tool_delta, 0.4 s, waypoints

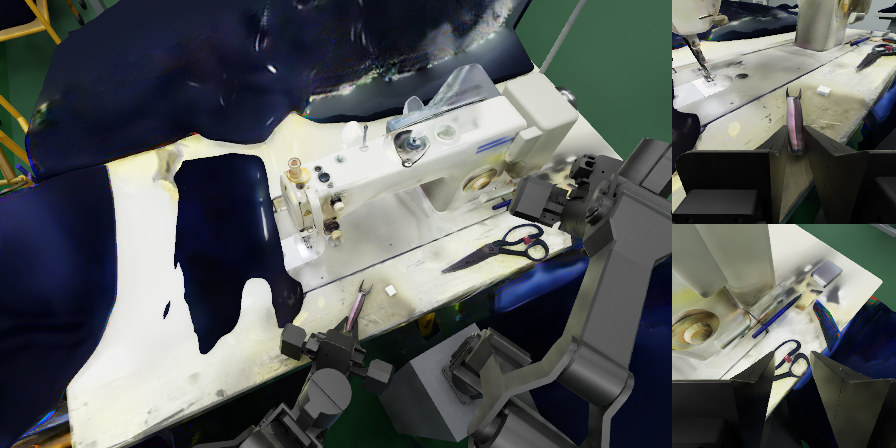R 368 565 306, 23 81 54, 92 0 -39, 32. L 23 702 154, 34 39 86, 93 1 -37, 11. Camera 718, 0 89 45, 100 0 0

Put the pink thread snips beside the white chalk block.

R500500500500500500499 L500500500500500500523
